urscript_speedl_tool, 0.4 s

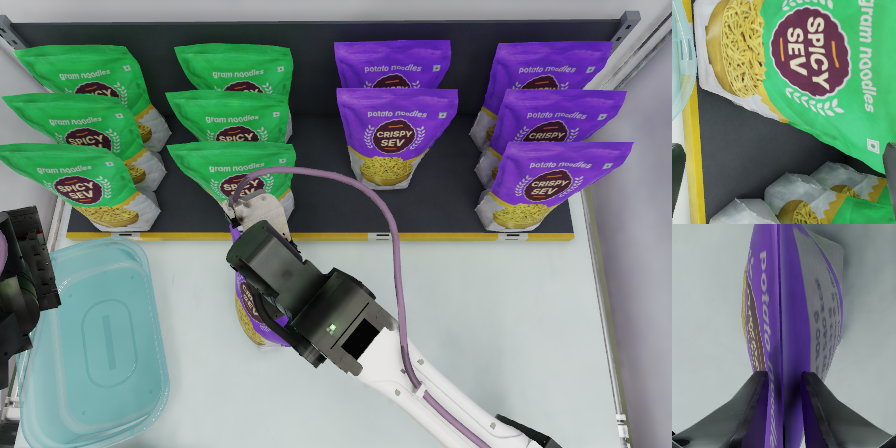R -111 647 124, -47 78 40, 82 23 52, 14. L -416 572 167, -60 61 52, 1 -64 77, 85. Camera 902, -1 95 32, 100 1 0

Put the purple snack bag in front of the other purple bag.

speedl(in_tool([0.021, -0.021, -0.059, 0.04, 0.09, 0.01]), a=5) # right
rq_move(255) # right
speedl(in_tool([0.000, 0.000, 0.000, 0.00, 0.00, 0.00]), a=5) # left
rq_move(1) # left
